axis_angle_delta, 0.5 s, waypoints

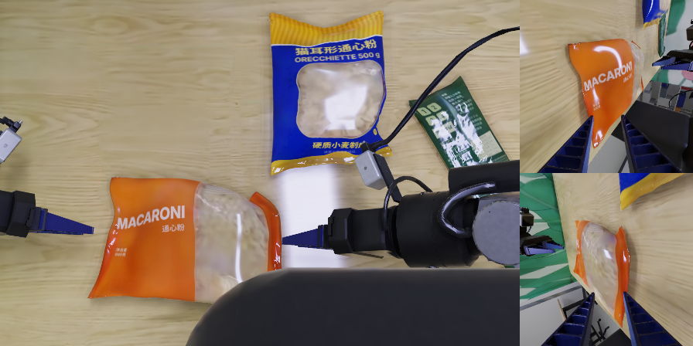R 214 -28 72, 7 81 -58, -2 -58 -82, 39. L 233 263 74, -6 -81 -58, -6 -58 81, 38. Camera 142 22 870, 20 0 -98, -1 -100 0

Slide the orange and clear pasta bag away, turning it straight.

right position: 6.3 8.1 2.9; rotation: -0.43 -0.68 0.59 22.6; gripper: 0.3
left position: -7.6 -7.1 2.5; rotation: 0.54 -0.76 -0.35 13.4; gripper: 0.4
